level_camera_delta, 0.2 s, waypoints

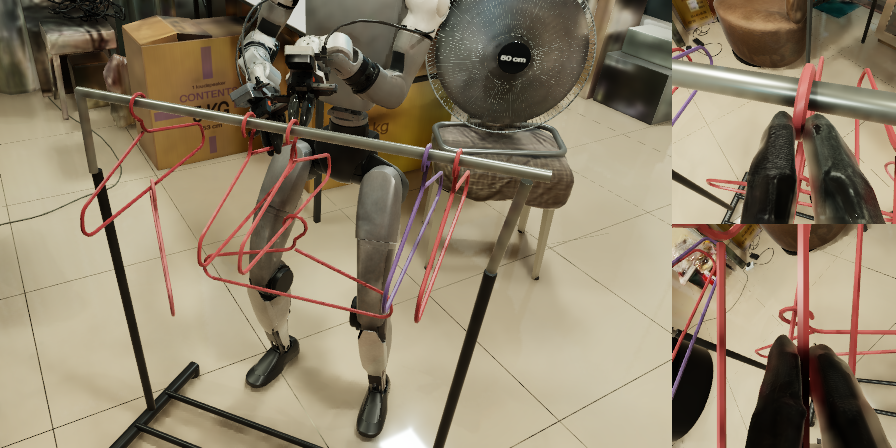R -91 488 975, 19 45 -87, -82 57 11, 6. L -44 405 894, -8 42 -91, -99 5 12, 6. Camera 1317, 3 55 83, 100 -5 0

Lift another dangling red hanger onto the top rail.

R500500500500500500494 L500499500500501500494
